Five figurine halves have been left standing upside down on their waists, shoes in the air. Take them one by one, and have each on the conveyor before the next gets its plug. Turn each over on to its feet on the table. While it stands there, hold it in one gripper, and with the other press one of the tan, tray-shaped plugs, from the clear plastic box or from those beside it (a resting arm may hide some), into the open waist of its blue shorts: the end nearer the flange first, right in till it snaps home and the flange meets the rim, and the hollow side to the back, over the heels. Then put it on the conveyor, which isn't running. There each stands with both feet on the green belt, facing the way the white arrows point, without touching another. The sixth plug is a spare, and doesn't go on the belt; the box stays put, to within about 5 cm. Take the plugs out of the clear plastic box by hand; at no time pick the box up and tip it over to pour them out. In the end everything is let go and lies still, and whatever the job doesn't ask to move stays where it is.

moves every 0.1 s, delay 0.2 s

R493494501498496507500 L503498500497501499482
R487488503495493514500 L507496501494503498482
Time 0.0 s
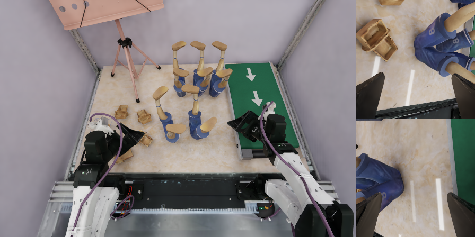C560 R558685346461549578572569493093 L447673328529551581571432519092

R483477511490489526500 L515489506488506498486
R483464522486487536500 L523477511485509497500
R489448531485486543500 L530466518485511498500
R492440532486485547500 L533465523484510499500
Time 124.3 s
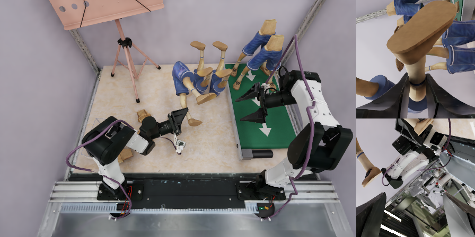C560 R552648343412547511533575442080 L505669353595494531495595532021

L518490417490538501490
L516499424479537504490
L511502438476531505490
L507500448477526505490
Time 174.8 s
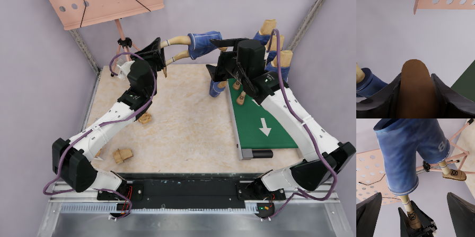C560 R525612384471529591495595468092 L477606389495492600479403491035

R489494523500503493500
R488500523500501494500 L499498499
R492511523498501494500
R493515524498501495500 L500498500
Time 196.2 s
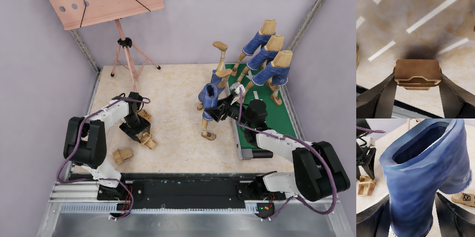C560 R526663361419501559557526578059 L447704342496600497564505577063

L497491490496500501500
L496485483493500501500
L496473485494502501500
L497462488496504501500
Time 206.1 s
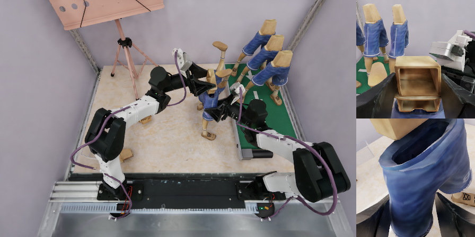C560 R526663361419502559557526578059 L528628369596475513513497401057

L500493496503500495490
L500491497502500495490
L500488497502500495490
L500486497503500495490
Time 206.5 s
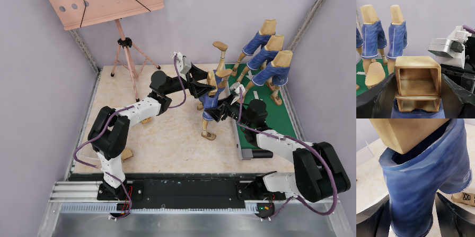C560 R526663361419502559557526578059 L528631368595472512512498401057

L500487497503500495490
L500488497502500495490
L500489498502500496490
L500491499501500497490
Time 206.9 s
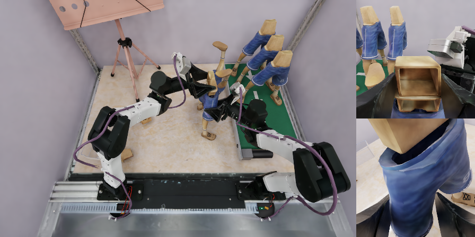C560 R526663361419502559557526578059 L528630368595471511511499401057

L500494501
L500496502
L500497503
L500497503
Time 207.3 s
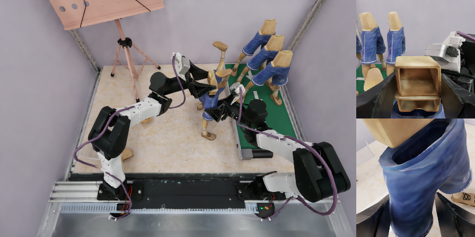C560 R526663361419502559557526578059 L528628367594468510510500401057

L500497502
L500497502
L500497502
L500497501
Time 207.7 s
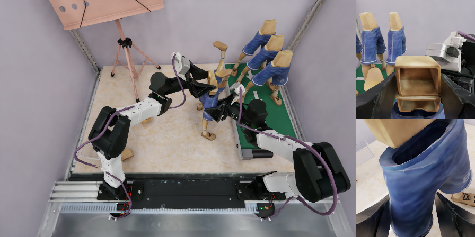C560 R526663361419502559557526578059 L528628367594468510511500401057

L500497501
L500498501
hold
hold
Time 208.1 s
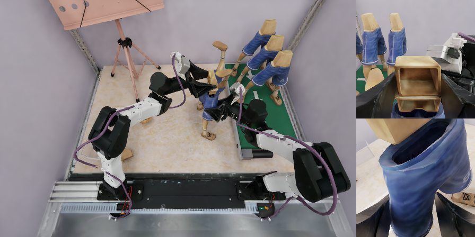C560 R526663361419502559557526578059 L528627367594468511511500401057

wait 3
L500502501
L500503501
L500503501
L500504501
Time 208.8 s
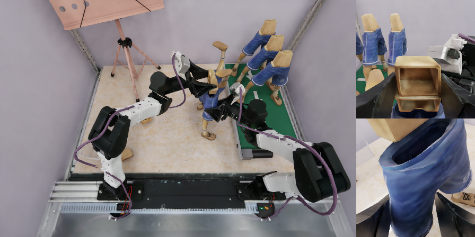C560 R526663361419502559557526578059 L528627367594468511511500401057

L500505501
L500508500
L500511500
L500512499
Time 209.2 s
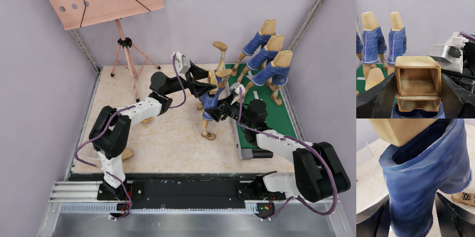C560 R526663361419502559557526578059 L528628368594468511511499401057

L499514499
L499516498502499499490
L498519498
L499523498
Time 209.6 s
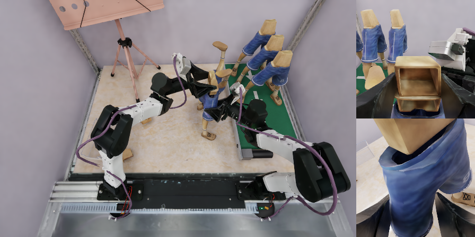C560 R526663361419502559557526578059 L529630368594468511511499401057

L500527498499499501490
L501535499497500504490
L502542499494501506490
L504549499491502508490
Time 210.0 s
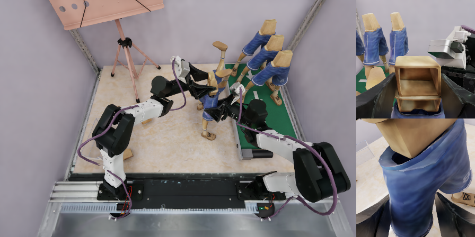C560 R526663361419502559557526578059 L528631368593465510512503401057

L504556499488502510490
L505564499486503512490
L506571499483504514490
L506577499481505516490
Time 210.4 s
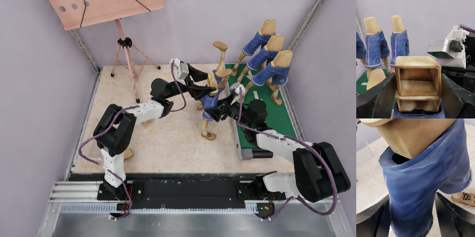C560 R526663361419502559557526578059 L528631367592462509513506401057

L507584499479506518490
L507590499477506520490
L508596500475506521490
L508598500473506522490
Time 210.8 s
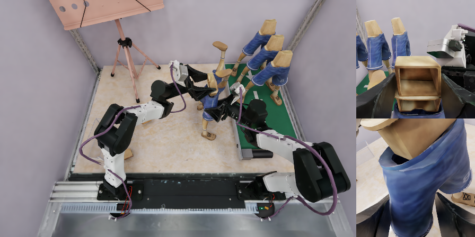C560 R526663361419502559558526578059 L528631367591460509513509401057

L508599499472507522490
L508599500471507523490
L507598499471507523490
L508598499470507523490
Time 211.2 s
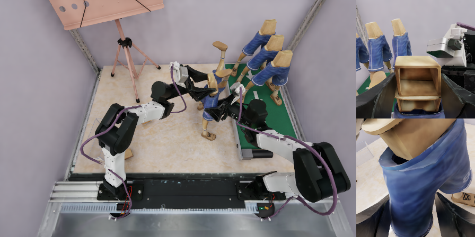C560 R526663361420502560558527577059 L528632367591459508514511402057

L508598499470507523490
L508594499471506522490
L507589500472506521490
L506580501474505519490
L505568502477504516490
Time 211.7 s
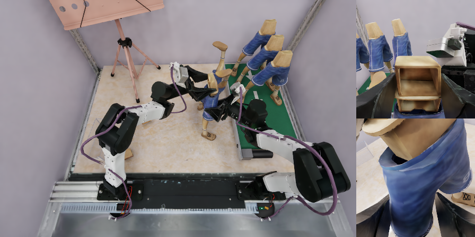C560 R526663361420502560558527577059 L528632367591460508514512402057

R498499498 L501535499487502509490
R498499498 L500523498494501507490
R498499498 L500515498497501506490
R498499498 L499507498499500504490
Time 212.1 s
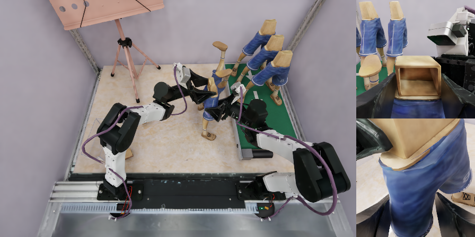C560 R527663361420502560559527576059 L529639368593465512512499401057

R498499498 L499504498499500504490
R498499498 L499501498500500503490
R498499498 L499501498500500503490
R498499498 L499501498500500503490
R498499498 L499501498501500503490
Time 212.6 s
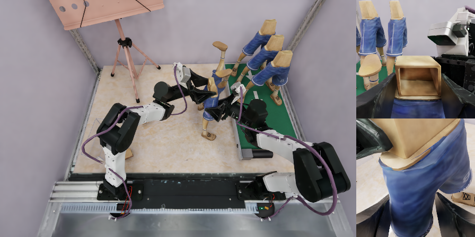C560 R527663361420502560559527576059 L529639368593466512512499401057

R498499498 L498501499501500503490
R498499498 L498501499501500503490
R498499498 L498501498501500503490
R498499498 L499501497
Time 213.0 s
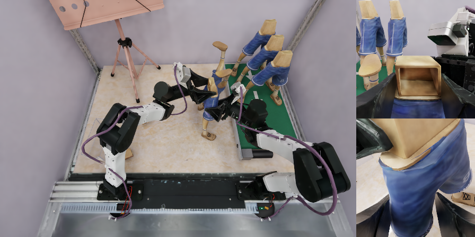C560 R527663361420502560559527576059 L529639368593466512512498401057

R498499498 L499501497
R498499498 L499501497
R498499498 L499501497
R498499498 L499501498
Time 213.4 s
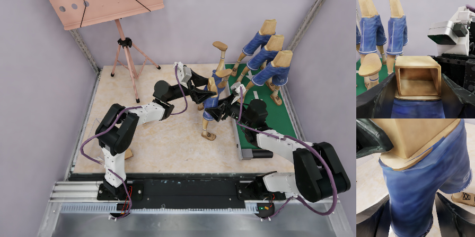C560 R527663361420502560558527576059 L530639368594468512513499401057

R498499498 L499501498
R498499498 L499501498
R498499498 L499502498
R498499498 L499502498
R498499498 L499501498
R498499499
hold
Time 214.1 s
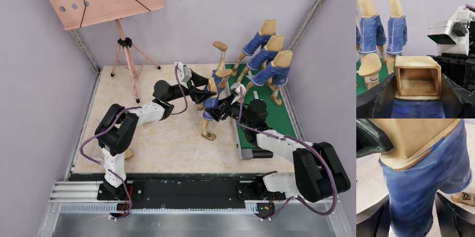C560 R527663361420502560558527577059 L529639368594468512513500401057

hold
hold
L500499501500500500514
L500497501500500500513
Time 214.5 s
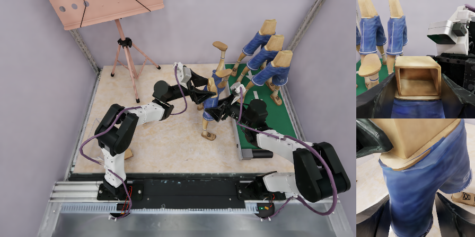C560 R526663361420502560558527577059 L529639368594468512513500401057

L500497501500500500512
L500496502
L494493500
L488490498500501499500
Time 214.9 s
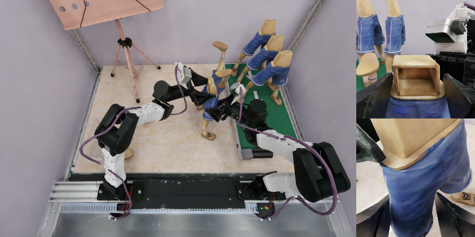C560 R526663361419502559557526578059 L529639367594469510511500401069

L475482497
L463475497
L463472497500499498500
L469472497501498497500
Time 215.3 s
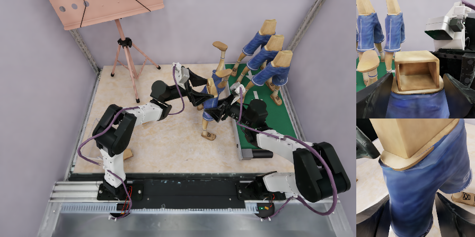C560 R526663360419502559557526578059 L526639367595470510511500401069

R500482501504501501490 L484481496
R500465501508502503490 L494491497
R502462496505503502490 L499497500
R503458493503505503490 L499497501
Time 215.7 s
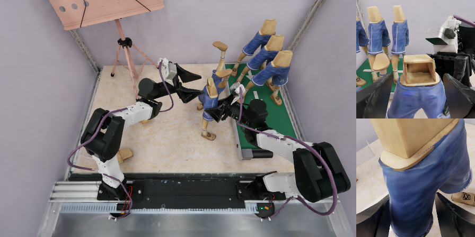C560 R526663360419502558557526578059 L517632366594469511513502401069

R507449489503509504490 L499496501
R512439489505513506490 L499496501
R522430491508521507490 L499496501
R531423495512527508490 L499496502
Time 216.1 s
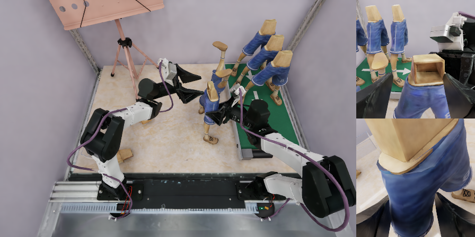C560 R527663354419510558559528576058 L517632366594469511512502401069

R540417499515533510490 L499497502
R548412503518537511490 L499497502
R555411508519541512490 L499498503
R560410511521543513490 L500498503
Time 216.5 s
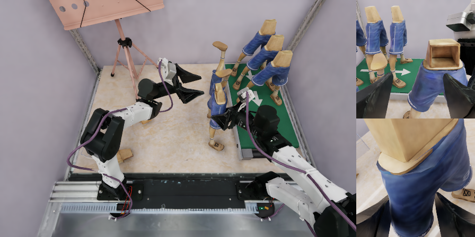C560 R534657348431515571571527564058 L517632366594468511512501401069

R564412515521545515490 L500499502
R569414517523547516490 L500499502
R572418519523549517490 L500499502
R574421519524550518490
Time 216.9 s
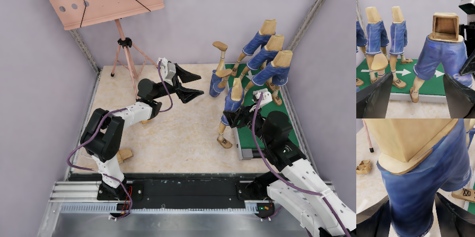C560 R545650348453513587587523544058 L516632366594468511512501401069

R576423518525552518490
R576425518526553519490
R576425518528554519490
R576427518529554519490
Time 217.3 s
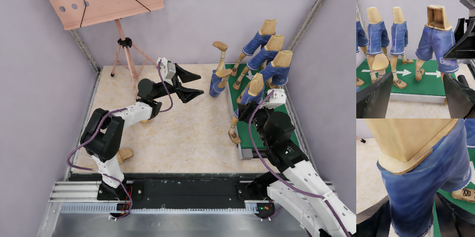C560 R562648352489512599598518508058 L516632366594468512512501401069

R571428517531551518490
R567429516532549518490
R554434517532541516490
R543439520532534515490
